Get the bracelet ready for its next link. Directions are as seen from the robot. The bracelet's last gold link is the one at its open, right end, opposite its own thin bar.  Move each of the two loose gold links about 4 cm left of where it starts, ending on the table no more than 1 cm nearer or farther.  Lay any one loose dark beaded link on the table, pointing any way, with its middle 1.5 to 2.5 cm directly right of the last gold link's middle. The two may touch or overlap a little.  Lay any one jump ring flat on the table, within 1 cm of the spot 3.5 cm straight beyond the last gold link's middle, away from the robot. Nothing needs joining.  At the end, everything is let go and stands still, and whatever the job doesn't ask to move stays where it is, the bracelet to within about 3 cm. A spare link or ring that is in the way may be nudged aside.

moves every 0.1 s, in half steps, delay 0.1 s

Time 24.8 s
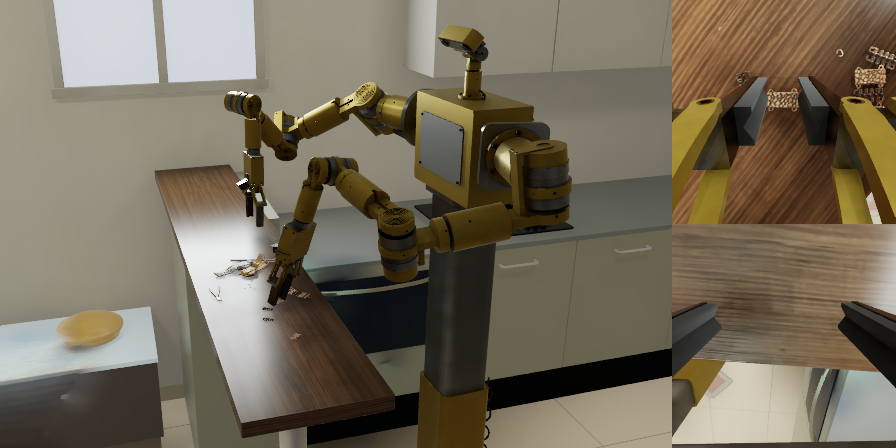C520 R434702793498600498460501592091e457651841 L461707670472594519555500583025e530632602

L501504494
L502504496
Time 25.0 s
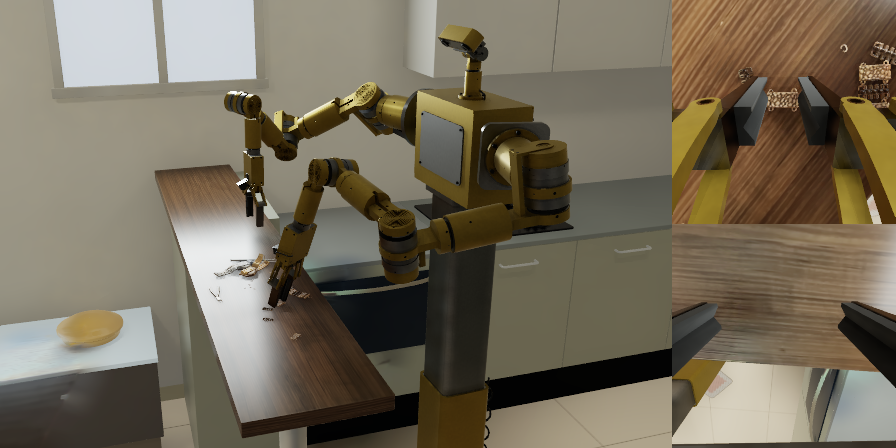C520 R434702793498600498460501592091e457651841 L461708670472594519555500583025e531633602

L500506497
L502504499500498500514
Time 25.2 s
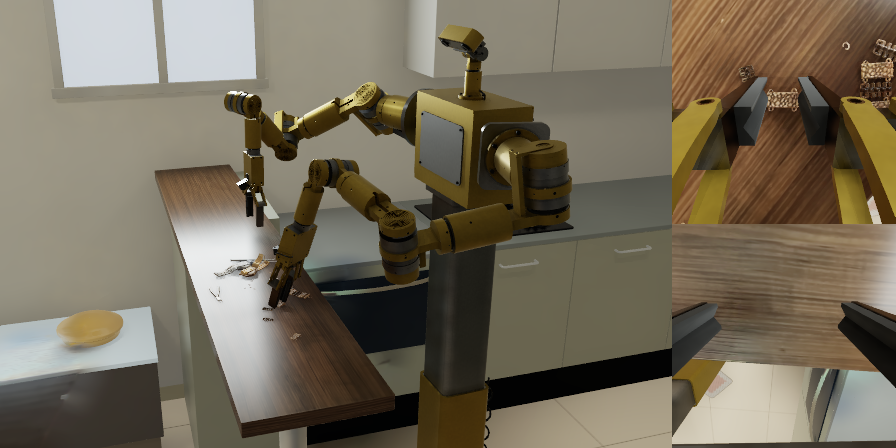C520 R434702793498600498460501592091e457651841 L461708669472594519555500584027e531633601

L502502499500498500514
L500500500500500500510
